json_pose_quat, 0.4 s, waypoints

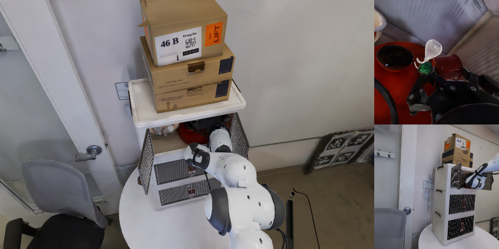R 776 -347 621, 86 -38 -34, -15 -83 54, 77. Camera 29 126 1492, 63 -26 -73, -39 -92 0
{"arm": {"position": [0.776, -0.347, 0.621], "rotation": [0.281, 0.814, 0.080, 0.502], "gripper": 0.077}}

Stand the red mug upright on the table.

{"arm": {"position": [0.778, -0.335, 0.643], "rotation": [0.403, 0.773, 0.204, 0.446], "gripper": 0.062}}
